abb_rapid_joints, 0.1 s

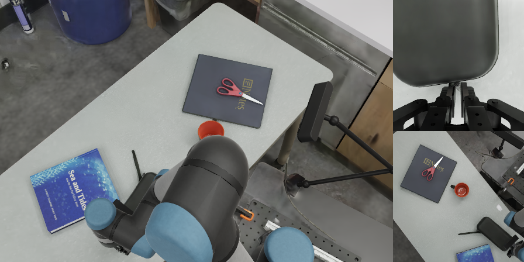R joints -176 -64 131 -157 -90 100, 432 166 35, 0 0 -100, -99 11 0, 7. Camera 51 342 1304, 26 -43 -86, -85 -52 0
MoveAbsJ [-176.0,-64.1,130.5,-156.5,-89.8,100.1], vmax, fine, tool0;
g_MoveTo 6.5;

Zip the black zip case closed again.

MoveAbsJ [-176.0,-65.1,132.6,-157.5,-89.7,100.1], vmax, fine, tool0;
g_MoveTo 0.0;
